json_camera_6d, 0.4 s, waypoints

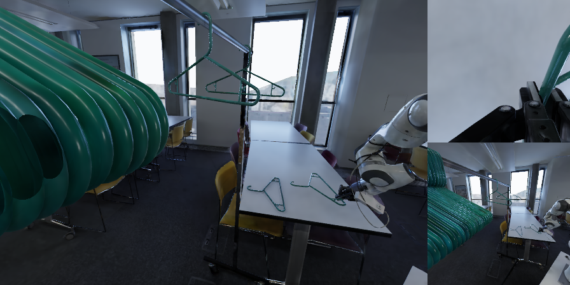R 679 302 1014, -32 55 77, -85 -53 3, 9. Camera 681, 1 -96 -29
{"arm": {"position": [0.679, 0.302, 1.014], "rotation": [-0.422, 0.643, -0.639, -0.848, -0.529, 0.027], "gripper": 0.009}}

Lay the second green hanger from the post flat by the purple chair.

{"arm": {"position": [0.692, 0.363, 1.065], "rotation": [-0.404, 0.671, -0.622, -0.869, -0.493, 0.033], "gripper": 0.000}}
